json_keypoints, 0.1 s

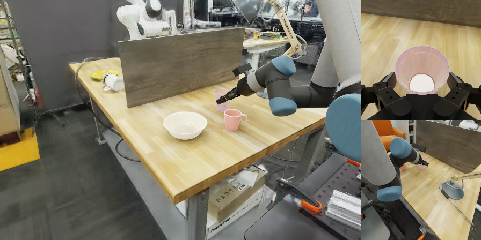R 617 -88 53, 75 13 -64, 17 -98 0, 85. Camera 26 574 441, 71 -51 -49, -59 -81 -2
{"arm": {"points": [526.7, -103.6, 129.8, 608.0, -35.9, 52.8, 626.2, -139.1, 52.5]}}

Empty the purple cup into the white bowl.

{"arm": {"points": [529.0, -103.0, 127.7, 613.8, -54.9, 50.6, 625.1, -118.9, 50.5]}}
